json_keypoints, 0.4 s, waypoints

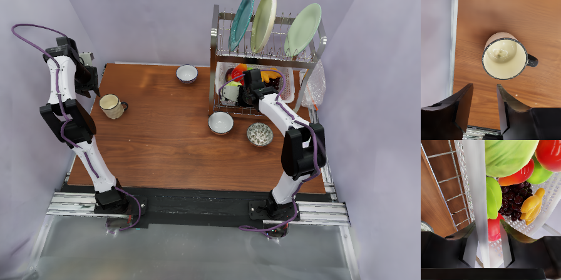R 457 -219 155, 63 5 -77, 78 -5 63, 30. L 434 469 165, 32 11 -94, 22 -98 -4, 35. Camera -158 -35 916, 46 0 -89, 3 -100 2
{"right": {"points": [381.1, -224.7, 247.6, 437.4, -217.5, 138.8, 476.4, -220.2, 170.5]}, "left": {"points": [395.7, 456.3, 278.3, 439.7, 442.6, 164.2, 427.9, 495.7, 166.3]}}

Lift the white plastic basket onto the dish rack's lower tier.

{"right": {"points": [325.9, -216.0, 299.7, 362.0, -209.8, 179.7, 422.7, -213.5, 220.0]}, "left": {"points": [395.7, 456.3, 278.5, 439.7, 442.6, 164.4, 428.0, 495.7, 166.5]}}
